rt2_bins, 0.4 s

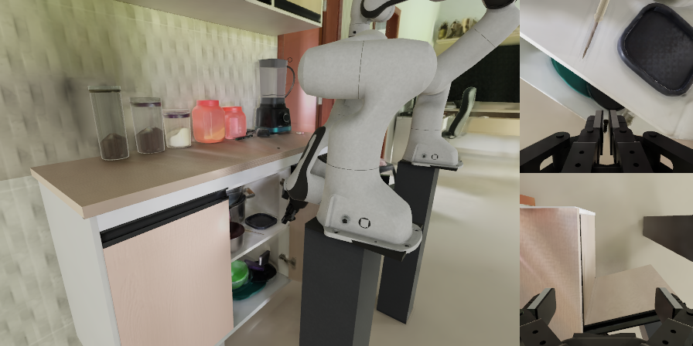R 329 -377 684, 2 1 -100, -100 0 -2, 85. L 378 90 82, 51 2 -86, 51 -82 28, 5. Camera -226 955 603, 63 -73 -29, -76 -65 0

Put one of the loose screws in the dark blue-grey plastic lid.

0 128 128 128 128 128 128 0 208 128 119 120 75 137 255
